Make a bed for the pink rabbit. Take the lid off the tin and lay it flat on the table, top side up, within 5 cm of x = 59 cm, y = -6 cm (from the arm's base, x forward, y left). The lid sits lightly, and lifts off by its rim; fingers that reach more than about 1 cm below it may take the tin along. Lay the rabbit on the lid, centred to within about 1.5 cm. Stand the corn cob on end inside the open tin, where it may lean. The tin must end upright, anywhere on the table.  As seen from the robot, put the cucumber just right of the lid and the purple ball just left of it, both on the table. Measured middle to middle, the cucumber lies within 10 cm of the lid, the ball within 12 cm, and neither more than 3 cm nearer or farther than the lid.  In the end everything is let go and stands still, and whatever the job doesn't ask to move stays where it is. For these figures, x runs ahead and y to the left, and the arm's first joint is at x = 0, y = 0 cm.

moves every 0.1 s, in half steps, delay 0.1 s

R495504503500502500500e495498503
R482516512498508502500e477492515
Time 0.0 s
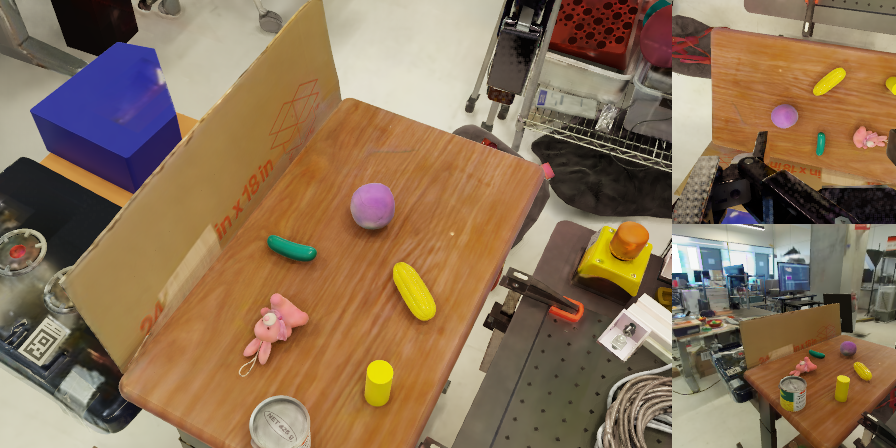C552 R541602379501598519466518408088e640521302

R463536526495516503500e450486533
R440562544491528506500e418480555
R419590562487538507500e384480578
R407616579483548508500e355484599
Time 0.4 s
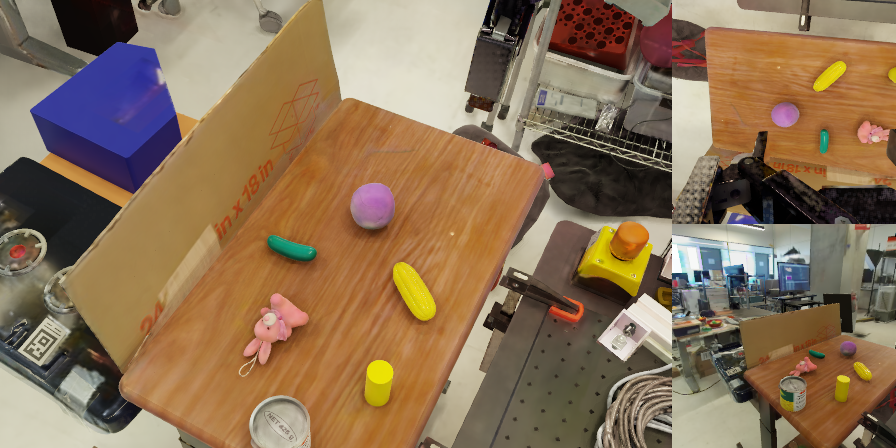C552 R537608382501598517459516410088e635520306

R399642593483554508500e335496617
R401668603483560508500e323514630
R408688606483564506500e321536639
R420702603484566503500e326556642
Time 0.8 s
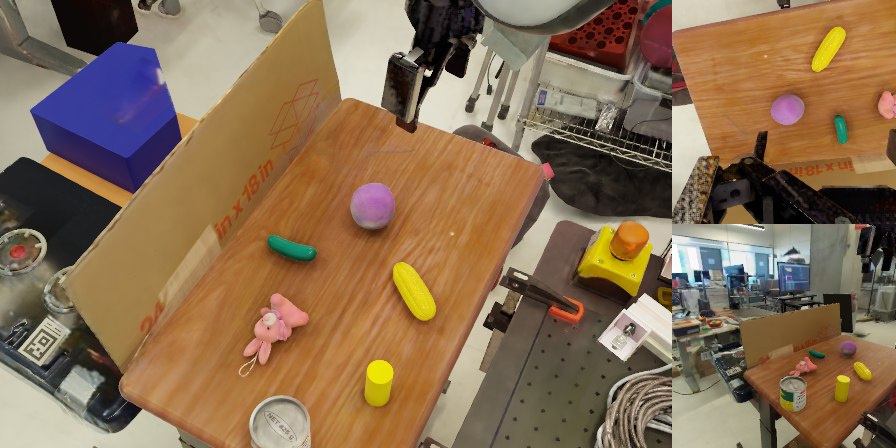C552 R525628393500599510437508423088e615519320

R435708598486566503500e337574637
R450704591488564503500e356586627
R466692579490560502500e377592612
R477668566492552502500e400590595
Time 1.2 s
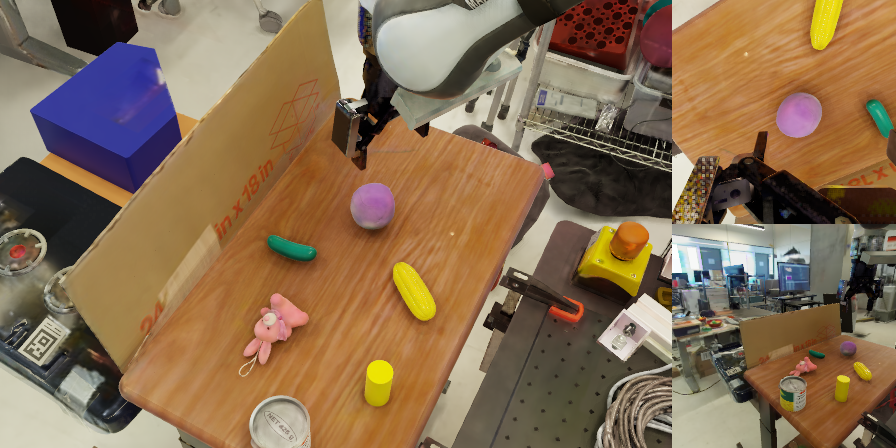C552 R518663407501600503414502449088e592529340

R485634552496542501500e424578576
R486590538498530500500e450558552
R487546525498520500500e471534529
R487516515498512502500
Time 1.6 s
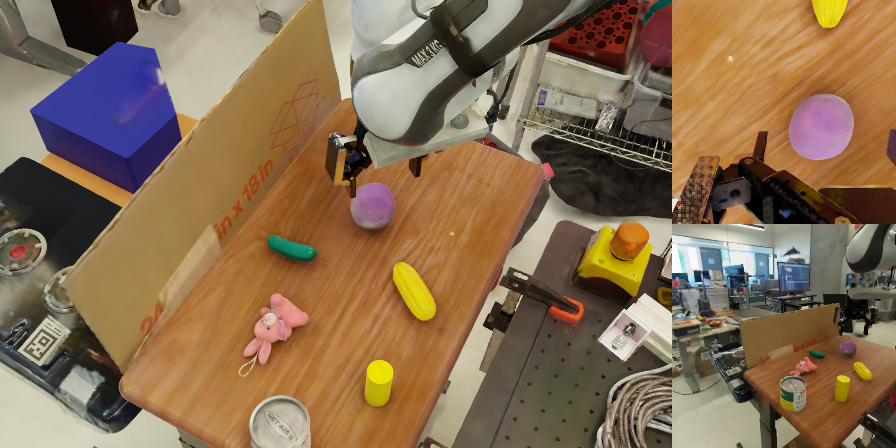C552 R518680412502600501407502463088e582538349

R488498511498508502500
R491494508500506502500
R495498505
hold
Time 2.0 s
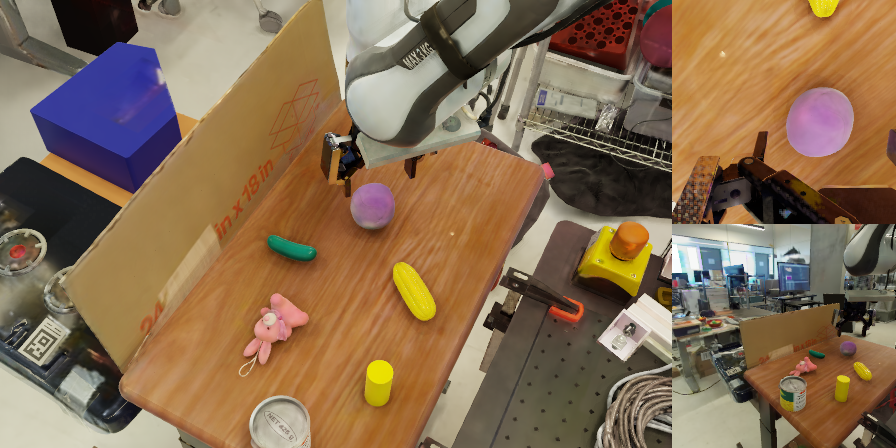C552 R516681414501600501406501465088e581540350

hold
hold
hold
hold
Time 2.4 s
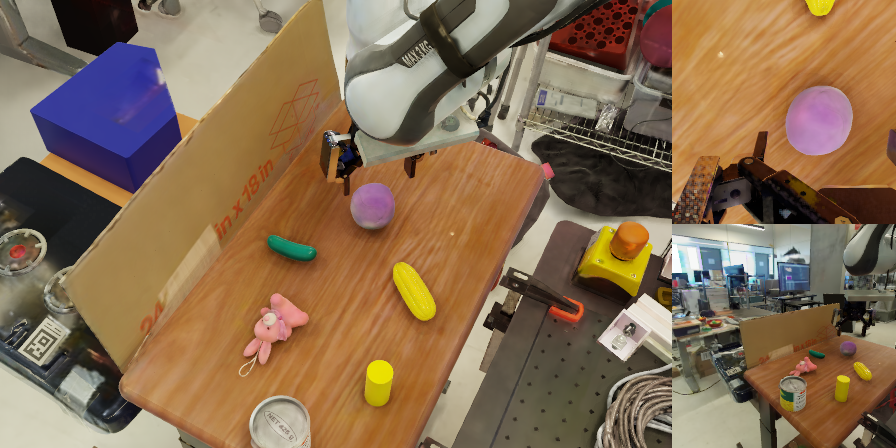C552 R516681414501600501406501467088e581540350

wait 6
R493504508500496500500
R487510515500492500500
R489528515500492500500
R492546510498494498500
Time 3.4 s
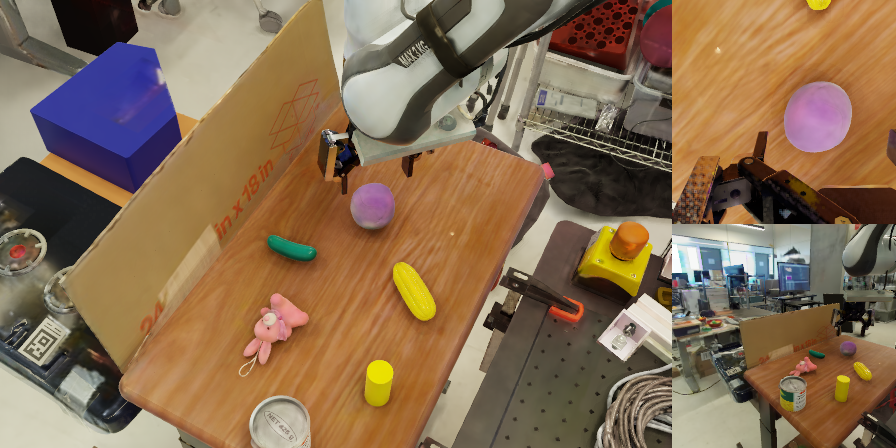C552 R515681415501600501406501467088e580541351

R497562507498494498500
R497568505
R498560502
R500550502501496504500
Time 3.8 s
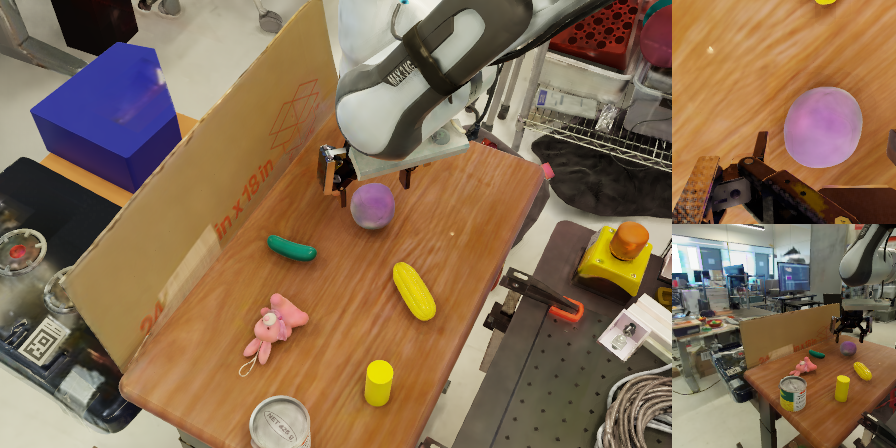C552 R515691415503600500406502466088e577546354

R498530502501496504500
R497514503501496504500
R495502503501496504500
R495496503501496504500
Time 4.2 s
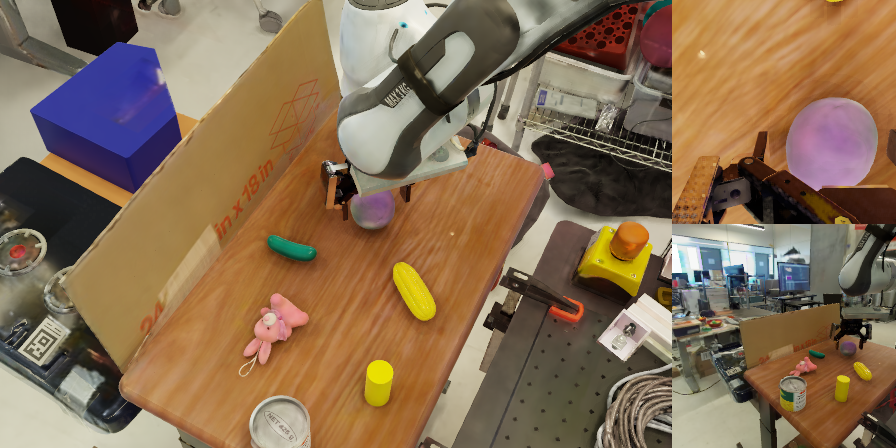C552 R516695415503600500406502466088e575548355

R497496503501496504500
R496498501501496504500
R498498500501496504460
R500500498500496502460
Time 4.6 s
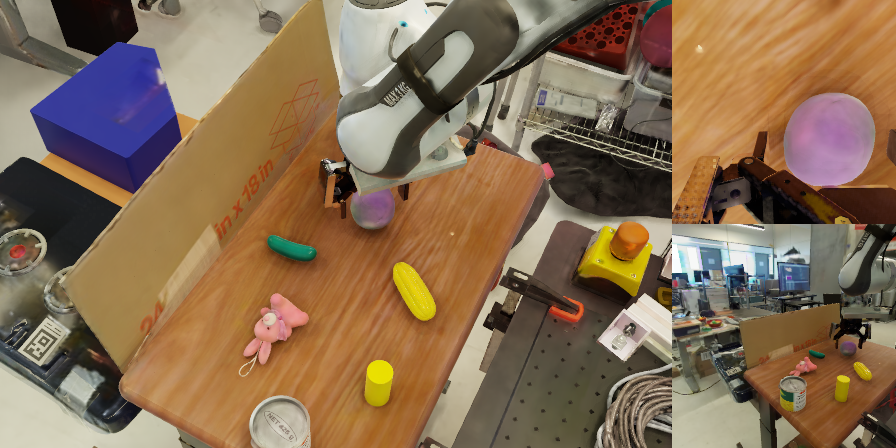C552 R515694416502600501406502465087e575548355

R501500496498498502460
R503500495498500500460
R503500495500500500460
R503500495500500500460
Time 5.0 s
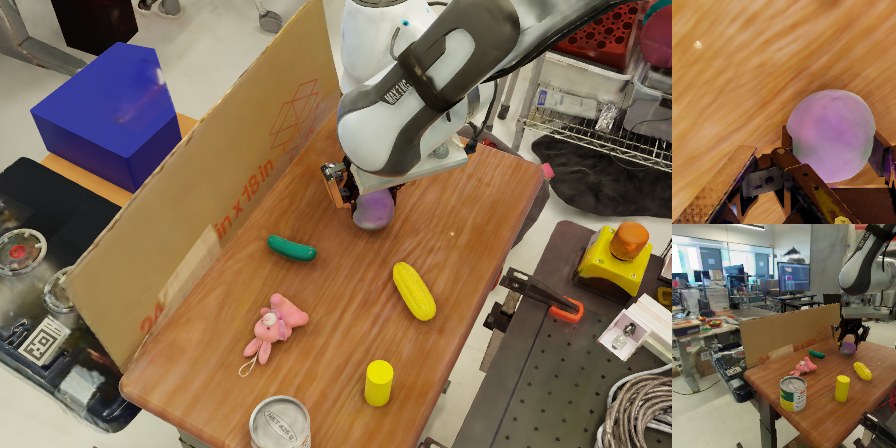C552 R515694416501600500407501464054e575548356

R503500495500500500460
R503500495500500500460
R503500495500500500460
R503500497
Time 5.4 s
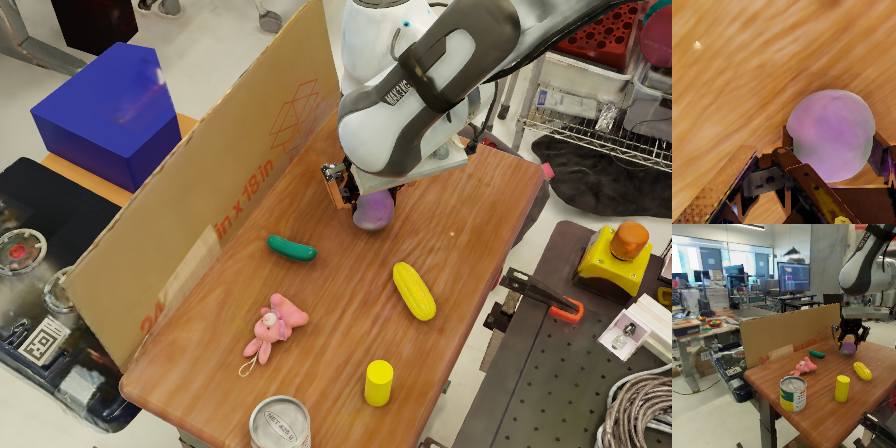C552 R515694416501600501407501464054e575548356

R503498497
R503498497
hold
R507480494
R510462492
R505440497
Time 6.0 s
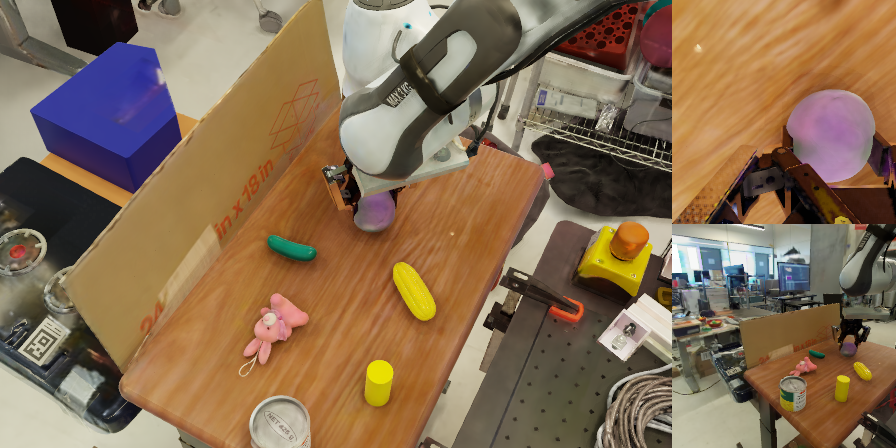C552 R515694415501600500407501464054e576548356

R498422502
R498434502
R504454499
R507476496
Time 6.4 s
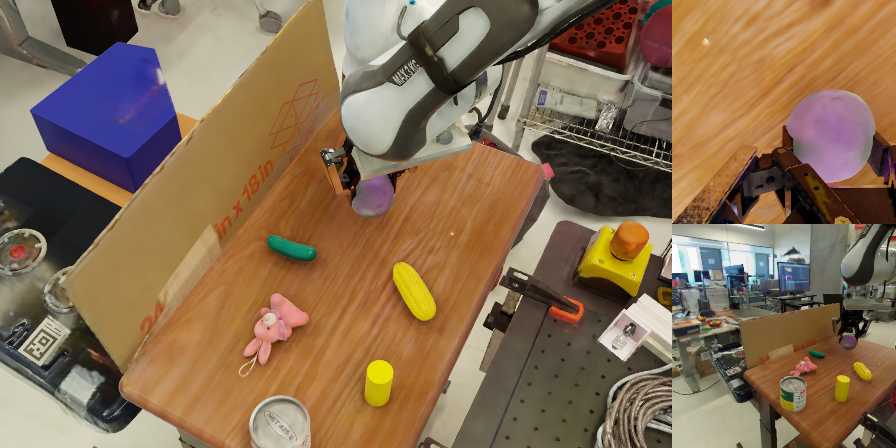C552 R514686416499600502407499464054e578544353

R509490494
R509494496
R507494496
R504492499
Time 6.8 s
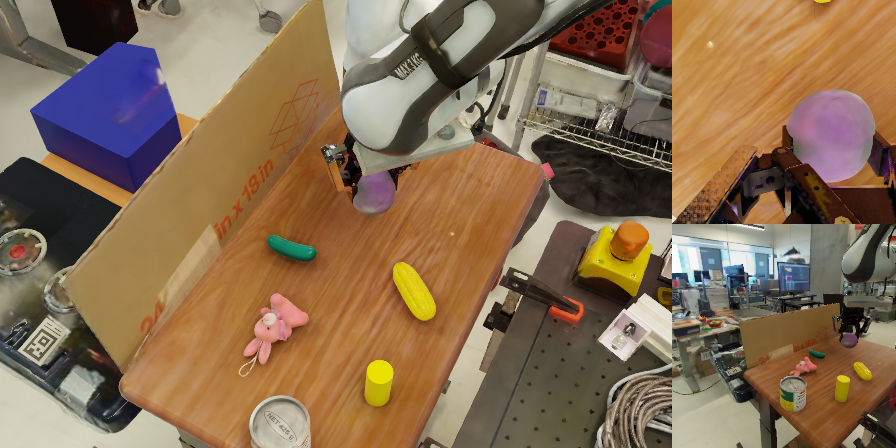C552 R515685415499600501407500464054e579543353

R502492502
R501494504
R499496504
R499500504
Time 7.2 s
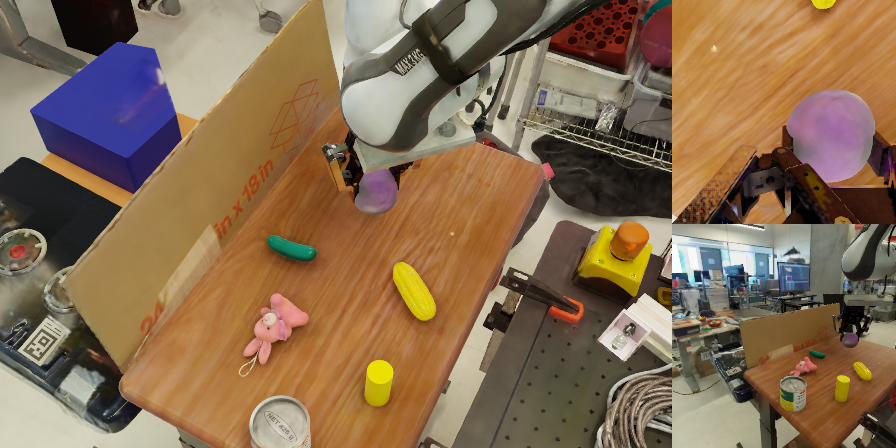C552 R515684415500600500407500464054e579542352

R499502504
R499502504
R499502504
R499502504
R499502504
R497502503
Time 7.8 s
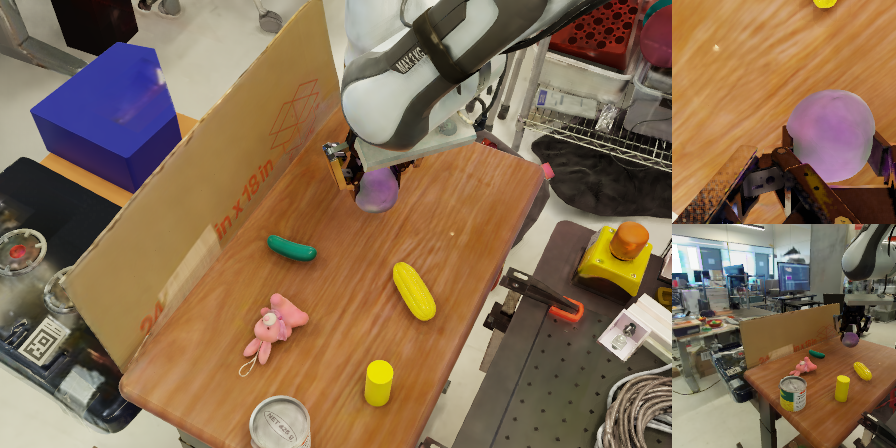C552 R515684415500600500407500464054e579542352

R497502503
R496502501
R498504500
R498504500
R498504500
R484506475500510500490
R470506447500518500490
R465508434500522500490
R460508421500526500490
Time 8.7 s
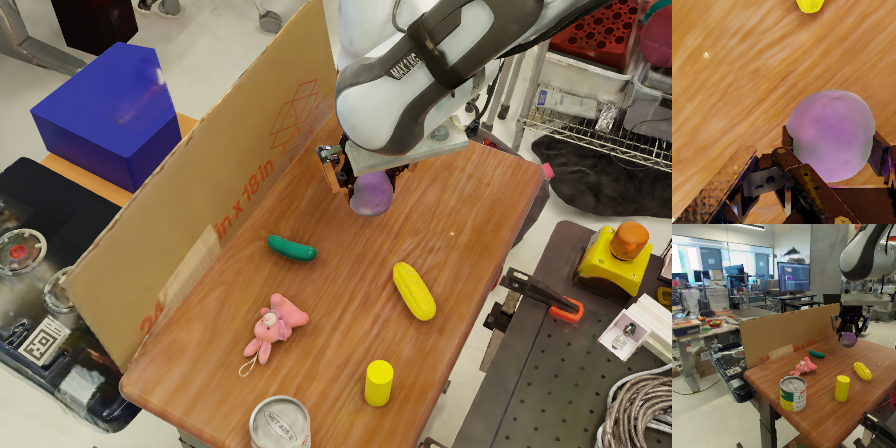C552 R512684412501600500405501469054e578542351

R463508416500528500490
R471506422500528500490
R471504420500530502490
R473504420500530502490
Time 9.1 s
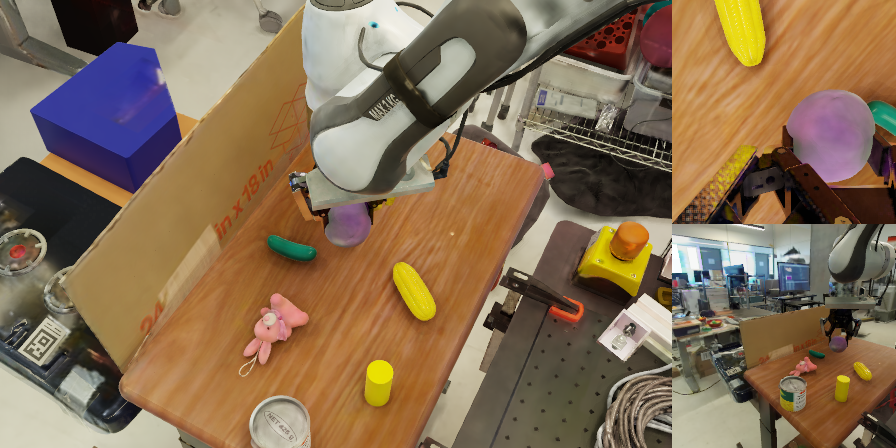C552 R504685399503600500402503482054e574542345

R473502424501528504490
R476512436499526504490
R481518449499522506490
R486522462499518506490
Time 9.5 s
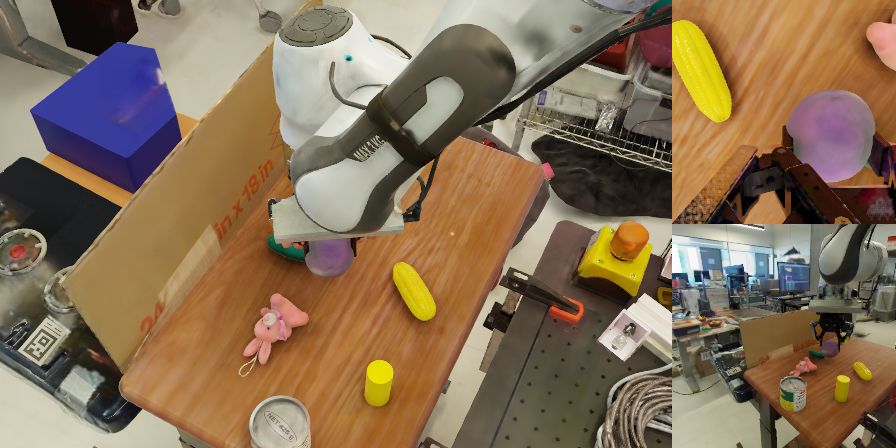C552 R500686389504600500400504493054e571542341

R488526472501516506490
R489526478501514506490
R490524480499512506490
R491518486499510506490
